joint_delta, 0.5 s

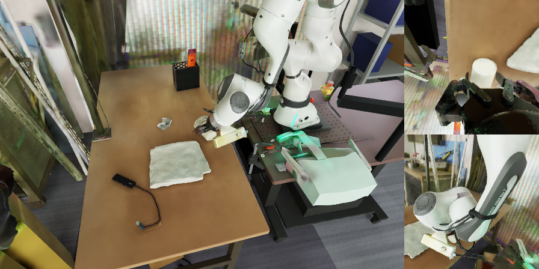R joints 55 14 -32 -144 -51 143 140, 437 74 29, 20 -54 -82, 95 33 1, 78. Camera 599 866 764, -13 -72 -69, -98 18 0

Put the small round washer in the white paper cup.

R529346518474596385465458
